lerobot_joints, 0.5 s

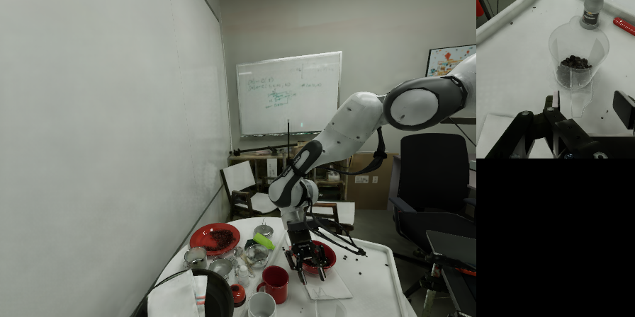R joints -6 60 -2 -90 31 107 19, 504 34 103, -49 52 -70, 73 68 0, 56. Camera 396 566 647, 55 -80 -24, -83 -55 -7
{"j1.pos": -6.4, "j2.pos": 59.6, "j3.pos": -2.3, "j4.pos": -90.0, "j5.pos": 30.5, "j6.pos": 107.3, "j7.pos": 19.0, "grip.pos": 67}

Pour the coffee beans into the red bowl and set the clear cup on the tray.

{"j1.pos": -5.0, "j2.pos": 59.3, "j3.pos": -1.6, "j4.pos": -95.3, "j5.pos": 31.7, "j6.pos": 113.6, "j7.pos": 17.9, "grip.pos": 5}
